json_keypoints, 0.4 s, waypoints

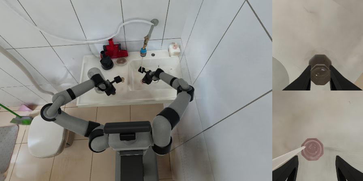R 530 -112 -45, 27 42 -87, 85 -53 1, 49. L 371 134 66, 15 -23 -96, -85 -52 -1, 23. Camera -142 -41 1028, 47 1 -88, -3 -100 -2
{"right": {"points": [497.2, -162.3, 58.7, 500.3, -94.1, -45.9, 559.3, -130.5, -44.9]}, "left": {"points": [352.5, 161.8, 180.9, 352.6, 123.2, 65.3, 389.4, 145.7, 65.9]}}

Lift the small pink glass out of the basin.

{"right": {"points": [504.1, -145.1, 27.4, 503.9, -75.6, -76.5, 564.1, -111.5, -77.0]}, "left": {"points": [355.7, 158.1, 153.6, 365.4, 123.9, 38.5, 382.2, 134.6, 38.5]}}
